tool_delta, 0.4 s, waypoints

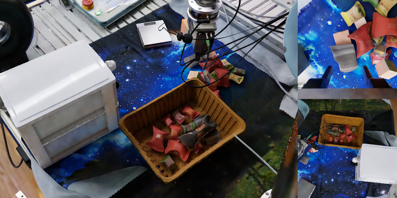R 157 672 712, 1 100 1, 3 1 -100, 58. Camera 724, 1 79 61, 100 -1 0

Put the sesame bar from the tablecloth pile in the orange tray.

R500500538500500500501
